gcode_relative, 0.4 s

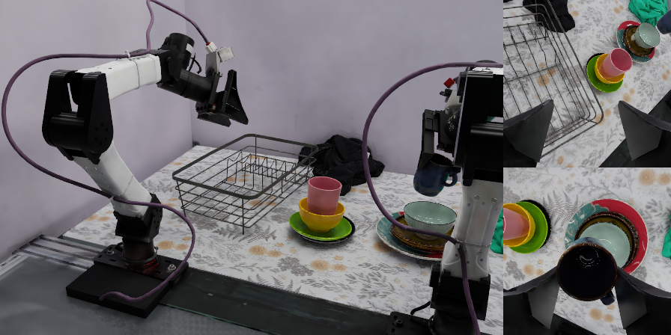R 312 -248 207, 58 36 -73, 32 -93 -20, 64. L 271 201 272, 64 -64 -43, -55 -77 32, 82. Camera -684 -224 579, 86 35 -38, 37 -93 0

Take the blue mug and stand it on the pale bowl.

T1 G91 G1 X-1.9 Y-7.6 Z-7.6 A-4.5 B-0.8 C0.0 S23.1
T2 G91 G1 X-1.4 Y0.8 Z1.1 A0.2 B-0.3 C0.1 S81.5
